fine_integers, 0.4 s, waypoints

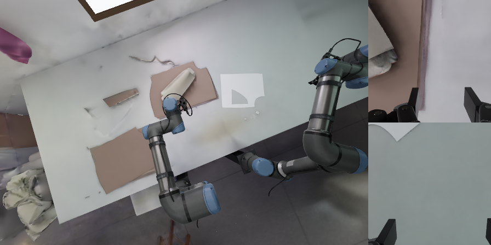R 440 -799 317, 0 0 -100, 57 -82 0, 88. L 583 132 192, 0 0 -100, -100 -5 0, 48. Camera 409 122 1238, 8 -3 -100, -37 -93 0
43962,-79908,31694,29947,9458,-16,8760,58283,13221,19173,-22781,21613,51,4841

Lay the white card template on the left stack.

43979,-79923,31658,29968,9451,-20,8760,61585,-776,16997,-21603,22780,36,4826
